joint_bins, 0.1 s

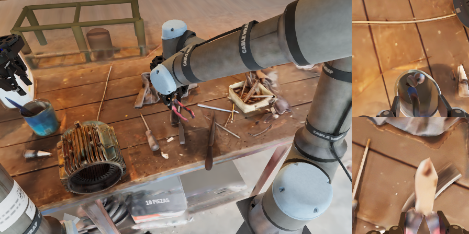R joints -57 -101 -116 -53 90 10, 485 -192 90, 0 0 -100, 39 -92 0, 44. L joints -76 -107 -89 -80 79 119, 602 310 206, -5 -21 -98, -97 26 0, 52. Camera -127 -3 715, 64 -21 -74, -30 -95 0

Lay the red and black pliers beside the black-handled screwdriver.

131 126 131 126 127 140 10 128 128 128 128 128 128 152
